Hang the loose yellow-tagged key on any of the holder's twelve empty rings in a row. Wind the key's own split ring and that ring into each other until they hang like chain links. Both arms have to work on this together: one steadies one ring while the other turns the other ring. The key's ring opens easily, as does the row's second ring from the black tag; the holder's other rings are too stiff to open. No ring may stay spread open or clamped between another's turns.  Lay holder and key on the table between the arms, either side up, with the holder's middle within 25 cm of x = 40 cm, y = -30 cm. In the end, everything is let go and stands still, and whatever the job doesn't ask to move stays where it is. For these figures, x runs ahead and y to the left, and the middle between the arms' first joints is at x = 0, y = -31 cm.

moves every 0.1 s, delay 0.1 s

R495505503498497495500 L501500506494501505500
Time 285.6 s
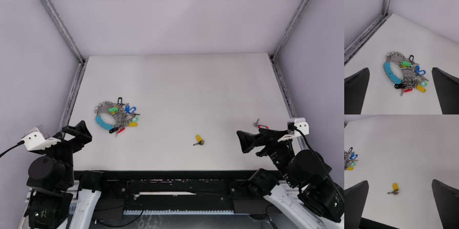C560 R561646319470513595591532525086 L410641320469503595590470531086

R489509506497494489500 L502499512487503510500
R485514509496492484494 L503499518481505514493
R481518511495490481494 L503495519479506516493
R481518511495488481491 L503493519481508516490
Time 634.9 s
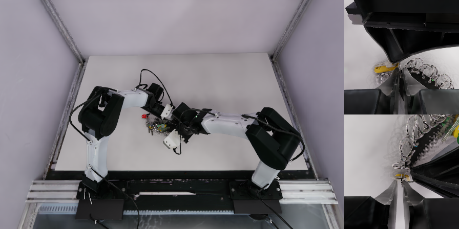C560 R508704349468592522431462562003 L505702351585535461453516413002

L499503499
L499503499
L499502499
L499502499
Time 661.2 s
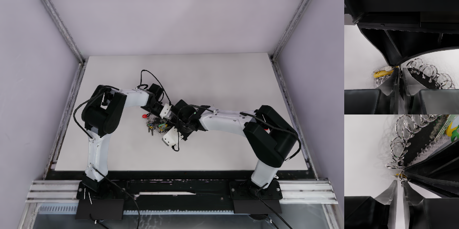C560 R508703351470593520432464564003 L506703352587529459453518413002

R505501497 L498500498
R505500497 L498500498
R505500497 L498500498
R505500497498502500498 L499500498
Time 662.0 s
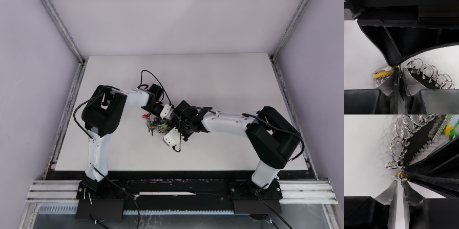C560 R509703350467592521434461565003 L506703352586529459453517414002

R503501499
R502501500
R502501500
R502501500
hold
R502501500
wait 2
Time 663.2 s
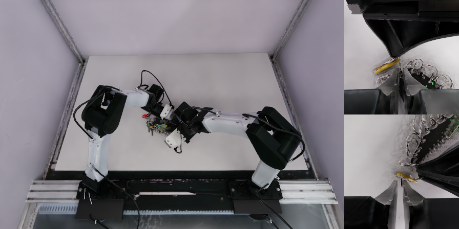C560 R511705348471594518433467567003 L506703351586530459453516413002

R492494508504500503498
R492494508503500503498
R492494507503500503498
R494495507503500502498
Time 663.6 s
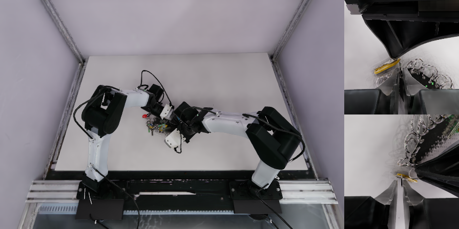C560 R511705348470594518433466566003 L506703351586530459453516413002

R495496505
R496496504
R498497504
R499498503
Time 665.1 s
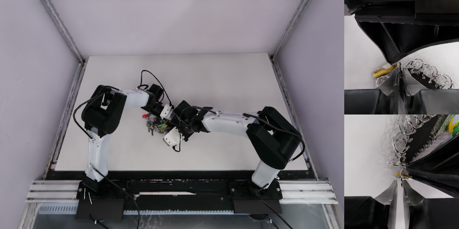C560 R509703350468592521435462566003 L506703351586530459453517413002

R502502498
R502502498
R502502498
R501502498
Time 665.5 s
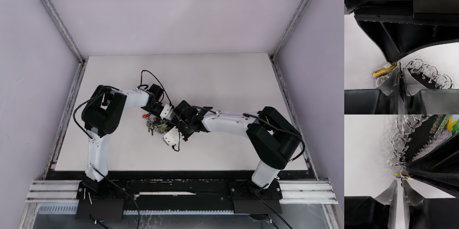C560 R509703350468592521437463568003 L506703351586530459453517413002

R500502499
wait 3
R499501499
R499501499
R498501498500499500498
R498501498
R498500498
R498500498
R498500498
R498500498
R498500498
R499500498
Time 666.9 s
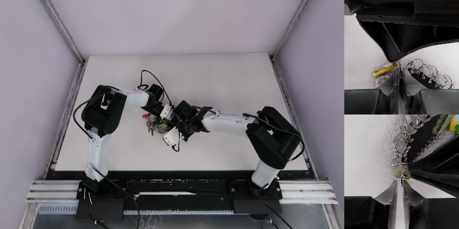C560 R510704349468593520437463568003 L506703351586530459453517413002

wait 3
R499500498
R498500498500499500498
R497500497
R496500496500498501498
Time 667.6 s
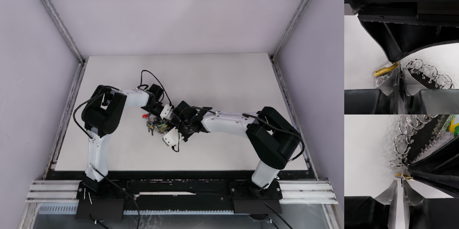C560 R509704349469593521436463568003 L506703351586530459453516413002

R496500496
R496501496
R497501497
R497500497
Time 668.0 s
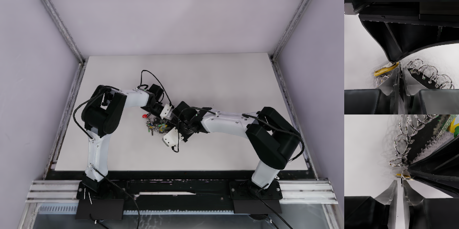C560 R509704349469593521436463568003 L506703351586530459453516413002

R497501497
R497501497
R497501497
R497501497
R497501497
R497501497
R498500497
R498500498
R498499498
R498499498
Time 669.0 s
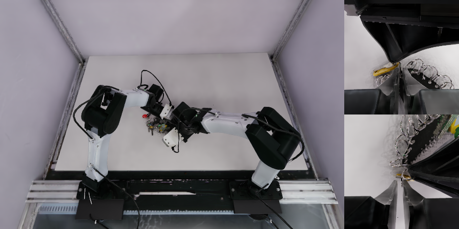C560 R509704349468593521436463567003 L506703351586530458453515413002

R498499498
R498499498
R498499498
R498499498
R498499498
R498499498
R499499498
R499499498
R499499498
R499499498 L500500501
R499499498 L500501502
R499499498 L499502502501500501499
L499503502
L499503503
L499504503502500502499
L499504504503500502499
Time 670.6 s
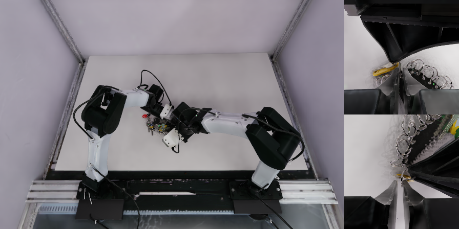C560 R509704348468593520436463567003 L505703351586530458453514413002

L500504504503500501499
L500504504503500501499
L500504504503500501499
L500503504503500501499
L500504504503500501499
L500503504503500501499
L500503504503500501499
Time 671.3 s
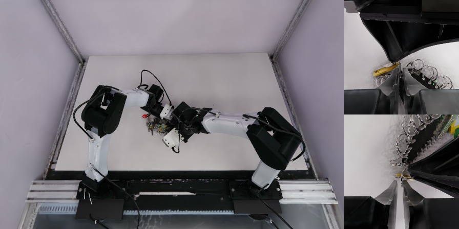C560 R509703348467592520436463567003 L505703351586530458453514413002

L500503504503500501499
L500503504
L500503504
R504500506502502498498 L498503499
R508501509502503497498 L497504495497500502499
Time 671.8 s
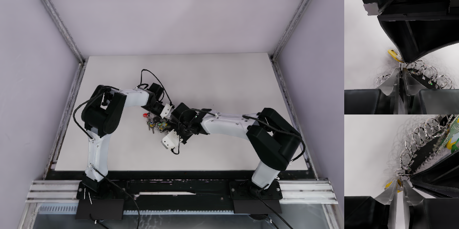C560 R506703346465592517435463566003 L506703353586531460453519414002

R509501508502503496498 L497504495496500502499
R509501508502503496498 L497504495495500502499
R508501508502503497498 L497503494495500502499
R507501507502503497498 L497503495496500502499
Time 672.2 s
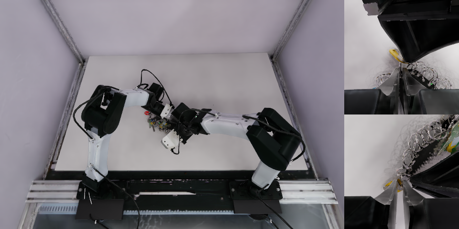C560 R506703346464592517435462566003 L506703353586532460452520414002

R506501506502503497498 L497504495496500502499
R505501505502502497498 L497504495496499502499
R503501504 L498504495496499502499
R502501503 L498504495496500501499
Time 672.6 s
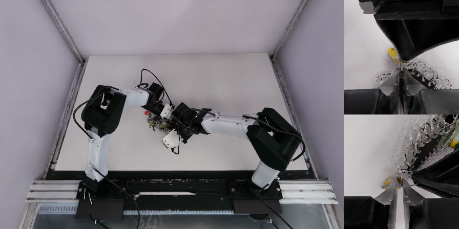C560 R508703347467592519435463566003 L506703353586532460452520414002

R500501502 L498504496497500501499
R499501502 L498504496497500501499
L499502497
L500501498
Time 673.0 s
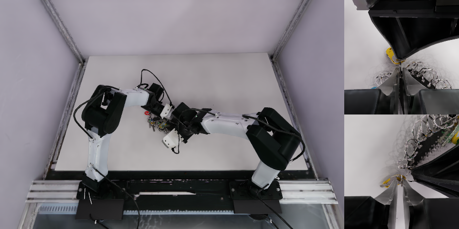C560 R508704348468593520435463566003 L506703353586532459452518414002

L500501498
L500501498
L500501498
R500500499499502501498 L500501498
R500500499498505502498 L500501498
R500500498497507502498
R501501498497508503498
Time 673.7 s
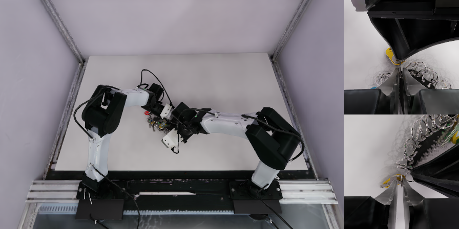C560 R508704348468593520436463568003 L506703353586532459452517414002

R500501498497507502498
R501501498498505502498
R500501498498503501498
R500501498
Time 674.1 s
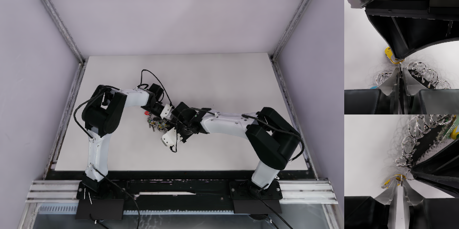C560 R508704347468593520440464571003 L505704352586532459452517414002

R500501498
hold
hold
hold
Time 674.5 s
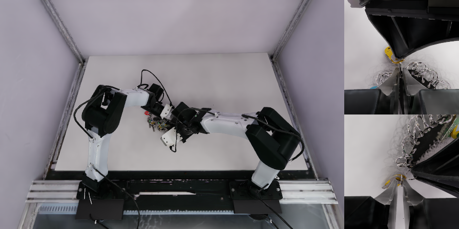C560 R509704347468593520441464572003 L505704352586532459452517414002

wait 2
R499500499501497500498
R499500500501495499498
R499500501502493499498
R498499501503491498498
R498499501503491498498
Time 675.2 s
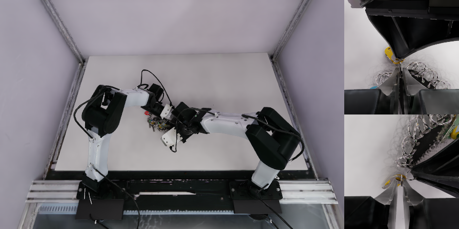C560 R508704347467593520439464571003 L505704352586532459452517414002

R499499501503492498498
R499499501502494499498
R499500500502495499498
R499500500501496499498
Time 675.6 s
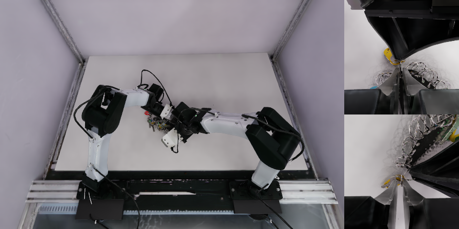C560 R508704348468593520436463568003 L505704352586532459452517414002

R499500500501497499498
hold
hold
hold
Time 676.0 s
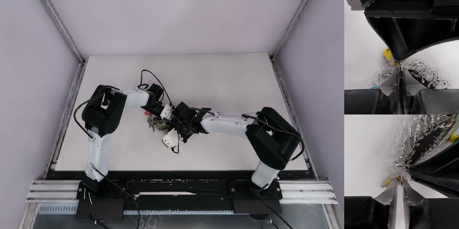C560 R508704348468593520435463566003 L505704352586532459452517414002

hold
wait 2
R500500500501498500498
R500499501502496499498
R499499501502495499498
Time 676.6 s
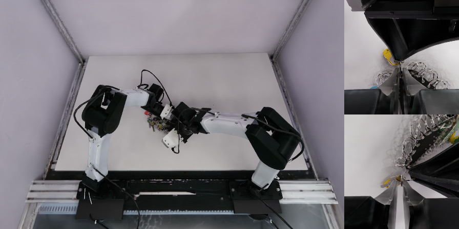C560 R508704348468593520434463565003 L505704352586532459452517414002

R499499501502494499498
R499499501502495499498
R499499501502497500498
hold
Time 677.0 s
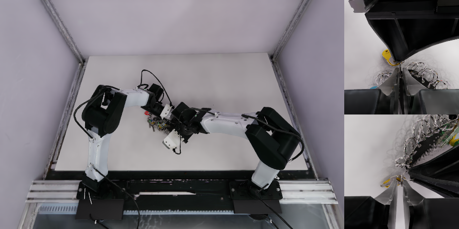C560 R508704348468593519430463561003 L505704352586532459452517414002

hold
hold
hold
hold
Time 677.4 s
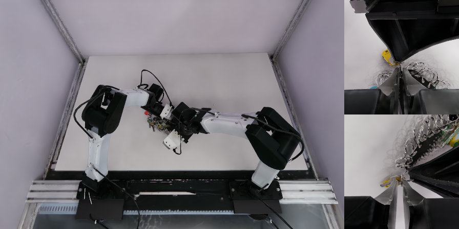C560 R508704348468593519430463561003 L505704352586532459453517414002

hold
R501499502500502501498
R503500503500504501498
R504500504500505501498 L500499500
R506500505499505501498 L500498500
R507500507500505501498 L501497499499500499499
R508500508500504501498 L501497499
R505499506501501500498 L501496499499500498499
R503499504501499499498 L501496499
R503500501 L501496498
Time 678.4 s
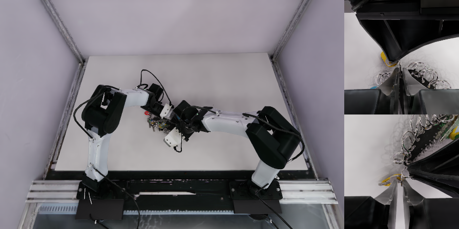C560 R509703350467592521431462562003 L506703352586531459453517414002

R504501500 L501496498
R504501499 L500497499
R504501499 L500496499
R504501499 L500496499
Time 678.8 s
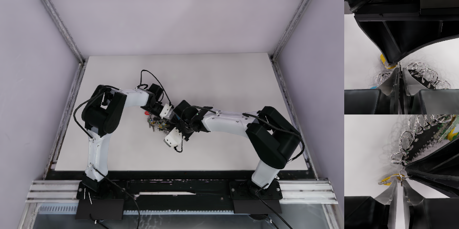C560 R509703351467592521430462560003 L506703352586530459453517413002

R504501499 L500496499
R504501499 L500496499
R504501499 L500497499
R503501499 L500497499
R503501499 L500497499
R502500499 L500497500
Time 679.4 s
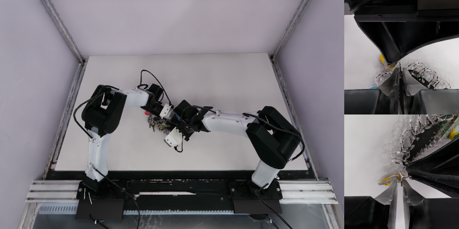C560 R509703351468592520430462561003 L506703352586529459453517413002

L500498500
L500498500
L500498500
L500498501
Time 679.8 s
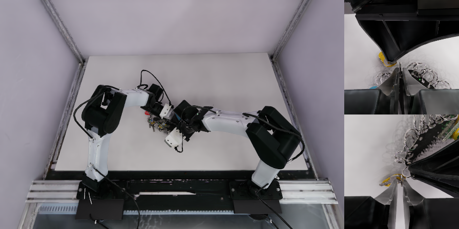C560 R510704350469593520430463561003 L506703352586529459453516413002

L500497501
L500498501
L500498501
L500498500
L500498500
L500498500
L500498501
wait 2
L501499501
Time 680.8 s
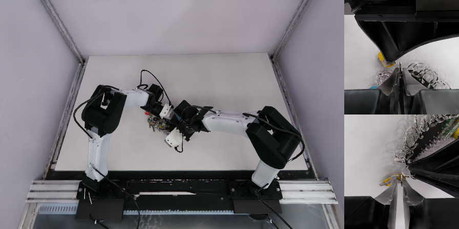C560 R510704350469593520430463561003 L506703352586529459453516413002

hold
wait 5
R499499501501498500498 L501500501500500499499
R498499501502496500498 L501499501
R497499501503494499498
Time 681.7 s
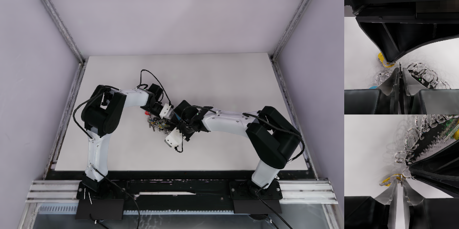C560 R510704350469593520430463561003 L506703352586529459453516413002

R496499501503493499498 L501498500499500498499
R497499500503494499498 L501498500
R497499500502495500498 L501498500
R498499500501496500498
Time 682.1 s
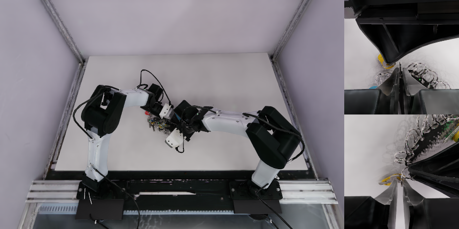C560 R510703351469593520427463558003 L506702352586528459453516413002

hold
R498499500
R498500499
R498500499
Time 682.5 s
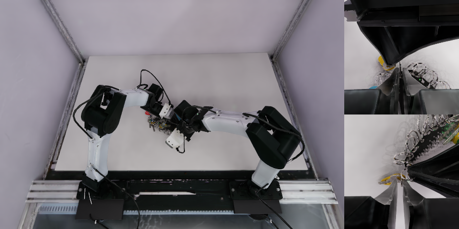C560 R509703351469593520426463556003 L506702352587527459453516413002

hold
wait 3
R500500499499501501498
R500500498499502501498 L499502500
R500501498499503501498 L499502500500500501499
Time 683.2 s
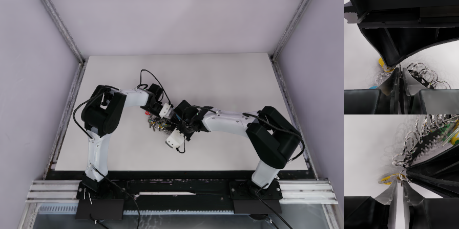C560 R509703351469593520425463555003 L506702352587527458453516413002

R500501498499503501498 L499503500
R501501498499503501498 L500503500
R501501498499503500498 L499503500
R502501498 L499502500
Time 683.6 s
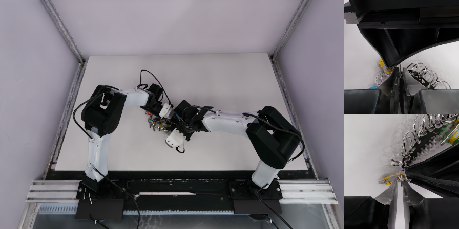C560 R509703351468592521426462556003 L506702352587527458453516413002

R502501498 L499502501
R501501498 L500502500
R501501498 L500502500
R501501498 L500502500
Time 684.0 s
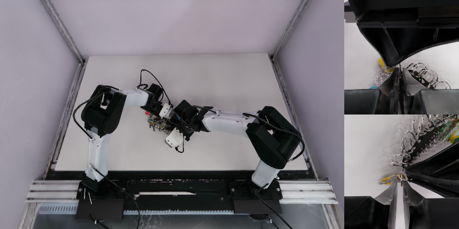C560 R509703351468592521428462558003 L506702352587527458453516413002

R501501499 L499502501
R502501499 L499502501
R502501500 L500502501
R502501500 L500502500
hold
L500502501
L500502501
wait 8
R499500499 L499502501501500501499
L499503501
R498500498 L499502501
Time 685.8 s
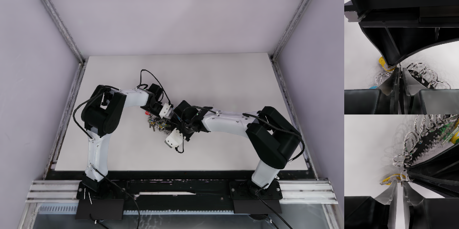C560 R509703351469593521428463558003 L506702352587527459453517413002

R498500498500499501498
R498500498
R499500499
R498499499
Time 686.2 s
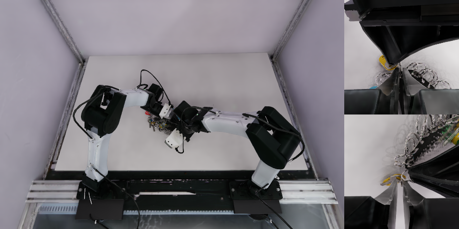C560 R509704350469593520427463558003 L506702352587528459453517413002

R497499500
R497499500
R497499500
R497499500
R497499500
R498499500
R498499500
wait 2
